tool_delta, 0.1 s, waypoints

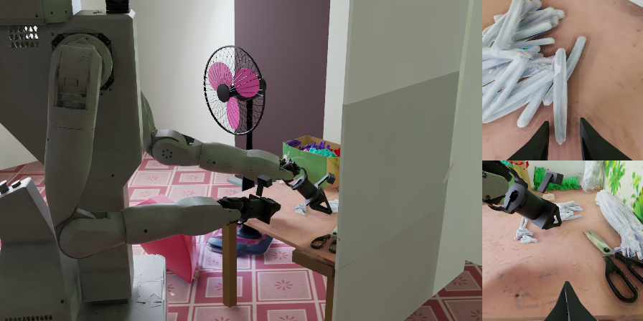R 118 753 1621, 71 26 65, 68 1 -74, 0. L 318 865 1843, 71 71 -3, -4 1 -100, 26. Base. Camera 879, 0 34 94, 100 0 0

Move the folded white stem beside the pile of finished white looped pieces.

R500500500499500500500 L500499500500500500474 B500500500
